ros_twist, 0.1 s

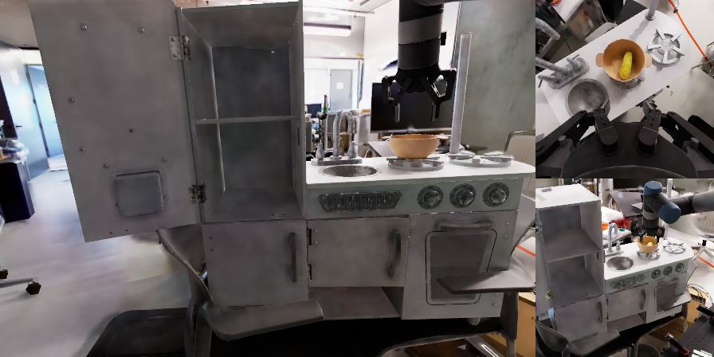R 681 -104 405, 19 -23 -95, -78 -63 -1, 64. Camera 204 404 421, 93 -29 -23, -31 -95 -6

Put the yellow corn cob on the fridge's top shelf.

twist: {linear: {x: 0.104, y: -0.099, z: 0.009}, angular: {x: 0.21, y: 0.23, z: -0.32}}
gripper: {position: 0.064}
